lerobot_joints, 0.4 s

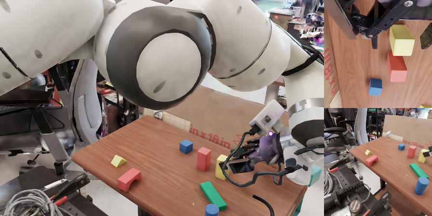R joints -23 67 -2 -61 45 91 42, 646 -95 58, -11 81 -58, -99 -12 2, 68. Camera 52 -398 546, 66 60 -46, 67 -74 0
{"j1.pos": -23.3, "j2.pos": 66.7, "j3.pos": -2.5, "j4.pos": -61.4, "j5.pos": 45.2, "j6.pos": 91.1, "j7.pos": 42.3, "grip.pos": 77}

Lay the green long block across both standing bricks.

{"j1.pos": -13.6, "j2.pos": 45.5, "j3.pos": -9.8, "j4.pos": -87.0, "j5.pos": 41.8, "j6.pos": 105.0, "j7.pos": 50.6, "grip.pos": 77}
